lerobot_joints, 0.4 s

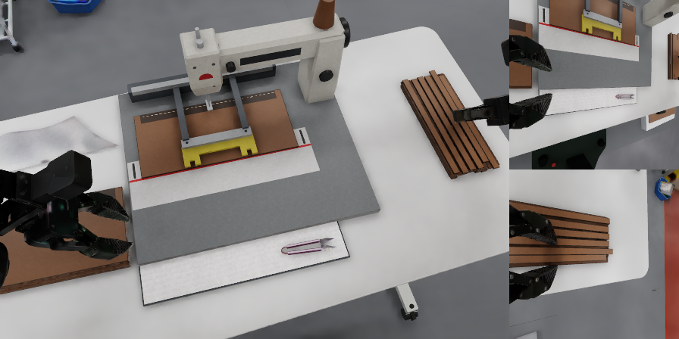R joints -44 -48 32 -60 -50 53 7, 597 -480 30, 54 1 -84, 2 -100 0, 37. L joints -31 58 -30 -100 5 22 -81, 443 259 137, 0 -54 -84, -100 -1 0, 40. Camera 148 106 834, 46 -11 -88, -23 -97 0
{"right_j1.pos": -43.6, "right_j2.pos": -47.8, "right_j3.pos": 32.1, "right_j4.pos": -59.7, "right_j5.pos": -49.9, "right_j6.pos": 52.9, "right_j7.pos": 6.6, "right_grip.pos": 39, "left_j1.pos": -31.2, "left_j2.pos": 58.2, "left_j3.pos": -29.8, "left_j4.pos": -99.5, "left_j5.pos": 5.4, "left_j6.pos": 22.3, "left_j7.pos": -80.7, "left_grip.pos": 43}

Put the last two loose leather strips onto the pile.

{"right_j1.pos": -39.4, "right_j2.pos": -54.1, "right_j3.pos": 26.5, "right_j4.pos": -72.1, "right_j5.pos": -58.0, "right_j6.pos": 60.4, "right_j7.pos": 0.6, "right_grip.pos": 64, "left_j1.pos": -31.2, "left_j2.pos": 58.2, "left_j3.pos": -29.8, "left_j4.pos": -99.5, "left_j5.pos": 5.4, "left_j6.pos": 22.3, "left_j7.pos": -80.7, "left_grip.pos": 43}
